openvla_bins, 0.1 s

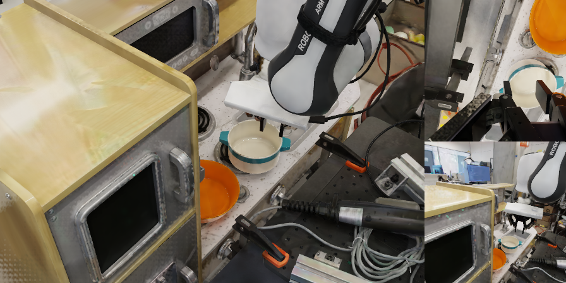R 113 -26 986, 2 58 81, -93 -29 23, 35. Camera 991, 0 -70 -71

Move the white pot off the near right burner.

128 131 139 134 140 133 99
